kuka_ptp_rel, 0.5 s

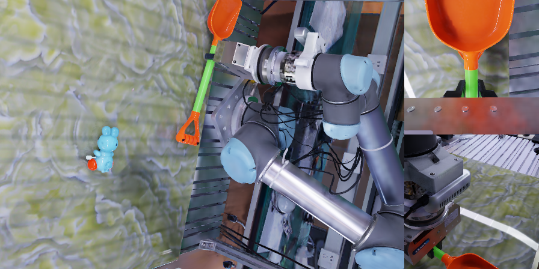R joints -52 -118 136 -108 -90 46, 255 -144 40, 0 0 -100, -99 14 0, 19. Camera 1079 -50 634, -81 10 -57, -58 -18 79

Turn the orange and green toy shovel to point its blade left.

PTP_REL {A1 5.56, A2 2.56, A3 -1.28, A4 -1.22, A5 0.11, A6 26.50}
GRIP(0.0)
